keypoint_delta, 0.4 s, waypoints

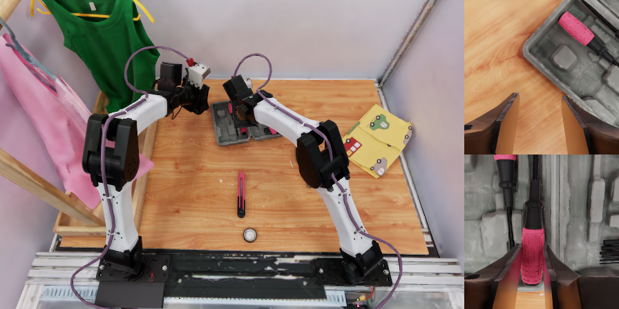R 24 802 601, -7 82 57, 99 -2 14, 21. L -120 750 656, 51 59 63, 79 -2 -62, 41. Camera 854, -2 86 51, 100 2 0

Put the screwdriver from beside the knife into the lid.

R502492493517494511475495504 L500500500503500497496500503
